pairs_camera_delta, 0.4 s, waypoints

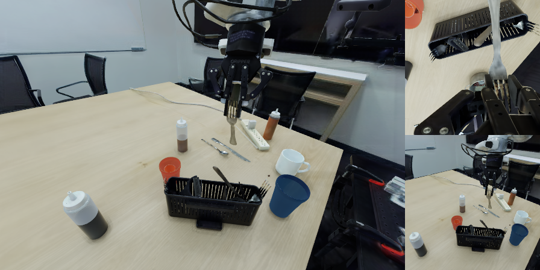R 68 -53 336, -13 97 21, 93 19 -32, 24. Camera 465, 4 -82 -57

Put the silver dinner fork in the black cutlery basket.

position x=-8 y=-7 z=-2 rotation rx=+0.4 ry=-4.4 rz=+1.8 grip=-24
